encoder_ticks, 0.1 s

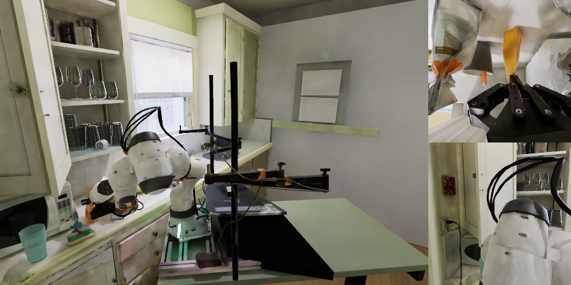R joints -87 -60 103 -163 3 195 81, 480 -110 135, 53 -67 -53, 78 63 -2, 5. Camera -94 1001 715, -7 -97 -23, -100 8 0
1055,1363,3220,193,2081,4262,2971,5

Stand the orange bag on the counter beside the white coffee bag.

1053,1369,3227,196,2083,4245,2974,0
